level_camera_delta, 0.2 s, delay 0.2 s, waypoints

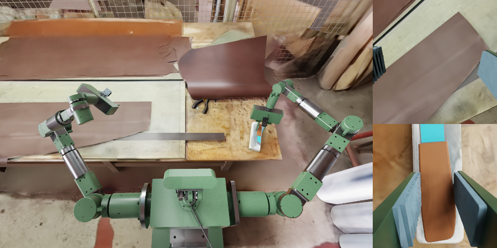R 431 1077 560, -7 95 -30, -97 0 23, 27. L -358 804 571, 3 83 56, 79 33 -52, 86. Camera 1136, 0 88 48, 100 0 0

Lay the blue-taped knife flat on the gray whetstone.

R499525509500500500485 L499500500500500500500
